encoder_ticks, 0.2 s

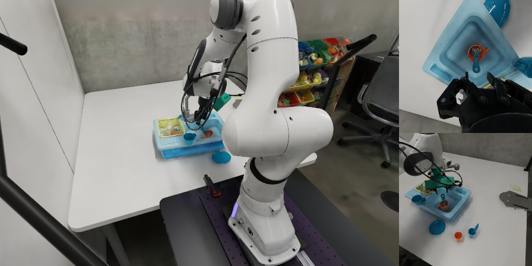R joints -12 33 7 -123 11 164 -53, 597 -45 142, 15 11 -98, -60 80 0, 59. Camera -328 317 796, 75 -29 -59, -36 -93 0
1908,2426,2124,651,2178,3909,1442,59

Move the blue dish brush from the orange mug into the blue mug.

1971,2466,2067,693,2151,3880,1509,59
